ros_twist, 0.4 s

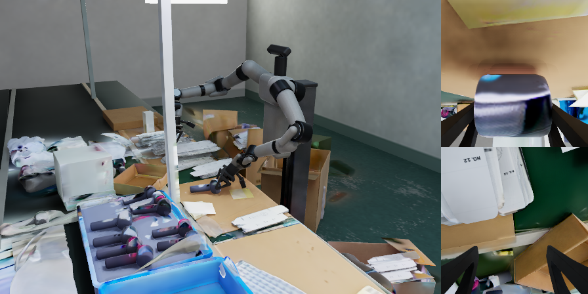R 454 -312 164, 12 13 -98, 2 99 13, 66. L 341 72 44, 63 -22 -74, 31 95 -1, 60. Camera 928 1691 869, -33 -88 -34, -94 35 0

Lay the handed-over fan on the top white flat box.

right_twist: {linear: {x: 0.000, y: 0.000, z: 0.000}, angular: {x: 0.00, y: 0.00, z: 0.00}}
right_gripper: {position: 0.066}
left_twist: {linear: {x: 0.016, y: -0.042, z: 0.165}, angular: {x: -0.01, y: -0.01, z: -0.01}}
left_gripper: {position: 0.055}
